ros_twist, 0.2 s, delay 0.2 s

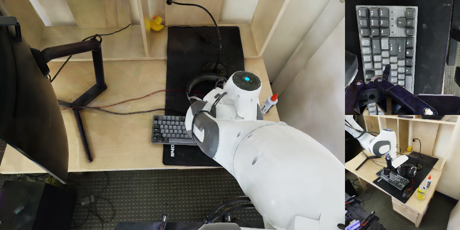R 481 -85 153, 0 1 -100, -100 6 0, 89. Camera 167 87 936, 45 0 -89, 0 -100 0

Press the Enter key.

finished: true
